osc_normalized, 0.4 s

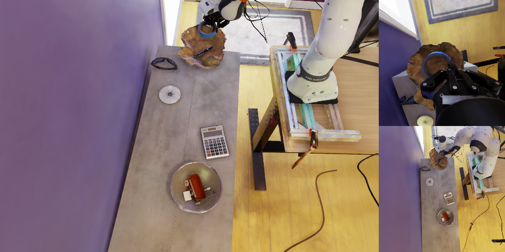R 392 -324 103, -3 -15 -99, -98 22 0, 12. Camera 502 736 1058, 1 -46 -89, -100 -3 1

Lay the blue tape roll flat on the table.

[0.029, 0.079, 0.018, 0.004, -0.002, -0.048, 1.00]
